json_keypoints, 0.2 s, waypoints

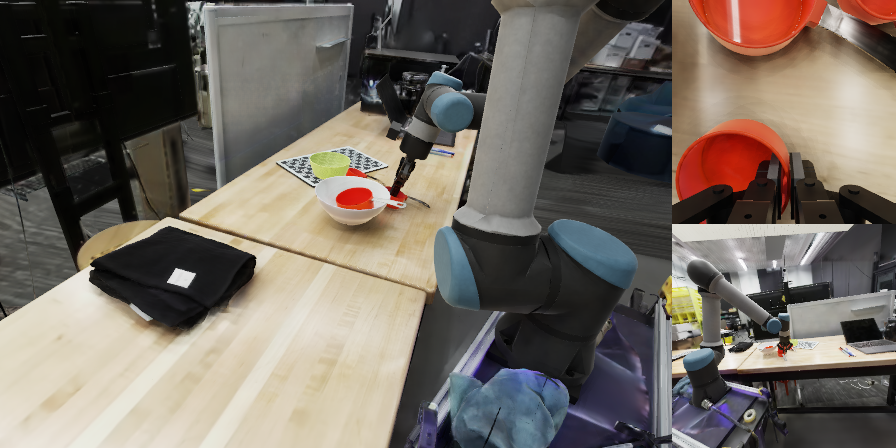R 435 -253 30, 19 19 -96, 41 -91 -10, 5. Camera 38 582 469, 48 -70 -52, -79 -60 7
{"arm": {"points": [412.4, -275.3, 145.6, 430.5, -241.5, 31.2, 440.4, -263.9, 28.8]}}

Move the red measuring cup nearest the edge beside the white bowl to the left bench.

{"arm": {"points": [412.4, -275.2, 145.6, 431.4, -243.6, 31.0, 439.5, -261.8, 29.0]}}
